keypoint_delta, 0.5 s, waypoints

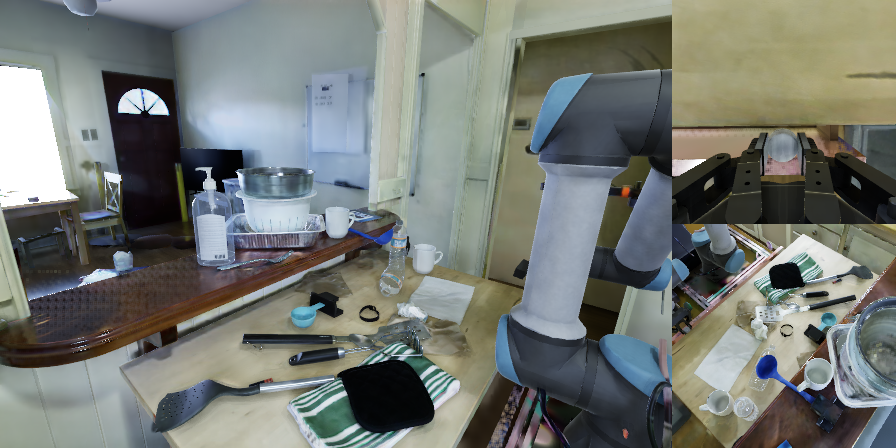R 573 522 823, -10 99 8, 66 0 75, 26. Camera 525, 0 28 96, 100 -2 0

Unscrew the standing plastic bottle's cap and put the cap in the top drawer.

R496565501515499522481499483
